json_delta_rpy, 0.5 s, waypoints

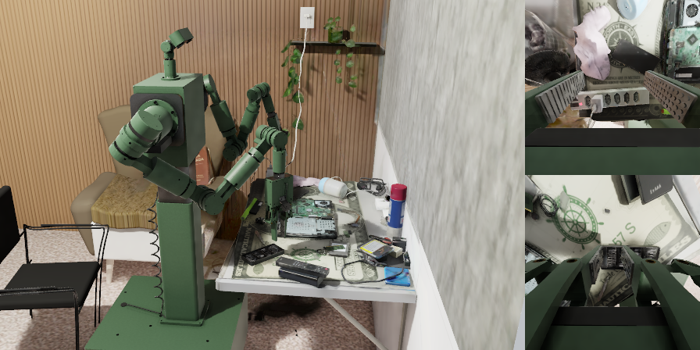R 414 -224 86, 1 0 -100, -72 -69 -1, 29. L 393 431 145, 29 -1 -96, 0 -100 1, 85. Camera 516 -1776 874, -10 93 -34, 99 10 0

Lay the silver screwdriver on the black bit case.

{"right": {"position": {"x": -68.7, "y": 111.3, "z": -14.6}, "rotation": {"roll": 0.2, "pitch": 0.4, "yaw": -17.6}, "grip": 0.28}}
